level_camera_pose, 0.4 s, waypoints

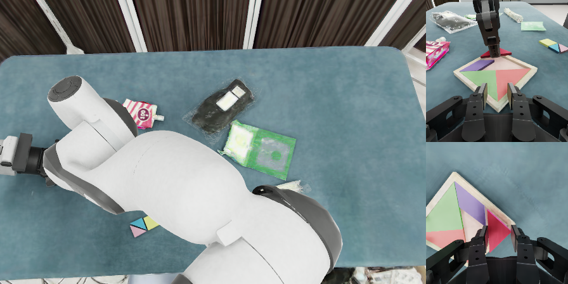R -247 796 257, 10 99 -13, 99 -9 5, 32. L -372 806 251, 89 45 1, 0 0 -100, 29. Camera 833, 0 93 37, 100 0 0
R438699314510599487599491505032 L407701313589545501500500400029

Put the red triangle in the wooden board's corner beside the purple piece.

R438700315509599487599491506000 L407703312589545501501500400029
